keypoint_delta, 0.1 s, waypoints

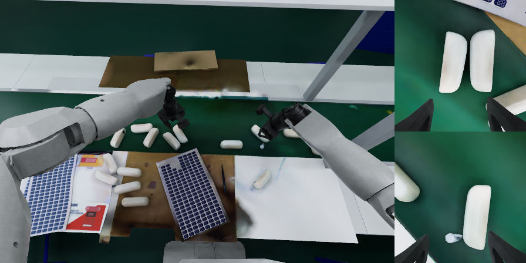R 316 772 458, -26 93 25, 67 -1 75, 61. L -98 760 483, 8 99 -7, -77 1 -64, 55. Base. Head 0 60. Camera 874, 1 86 50, 100 -1 0

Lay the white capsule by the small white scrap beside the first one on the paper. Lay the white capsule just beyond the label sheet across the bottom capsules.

R500501511495499508511500504 L509510505498499500498501485 B500500500
